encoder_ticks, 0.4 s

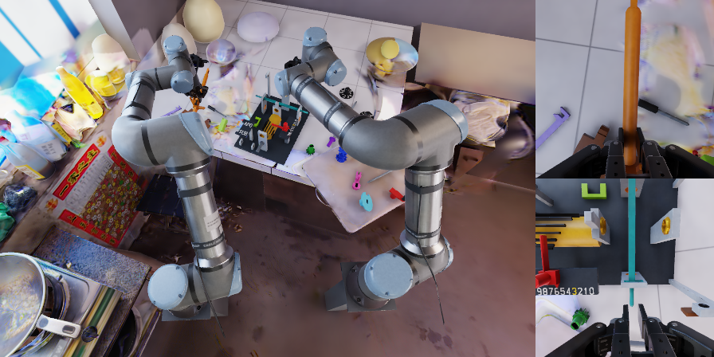R joints -67 -123 -74 -73 90 -40, 702 -157 153, 1 -1 -100, 89 -46 1, 15. L joints -79 -135 -64 -65 88 23, 812 313 92, 11 -3 -99, -23 -97 0, 18. Camera -122 18 1068, 47 0 -89, -4 -100 -2
1288,653,1206,1216,3068,1593,15,1145,513,1319,1309,3044,2312,18

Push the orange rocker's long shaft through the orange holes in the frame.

1288,653,1206,1216,3068,1593,16,1109,447,1420,1247,3043,2040,0
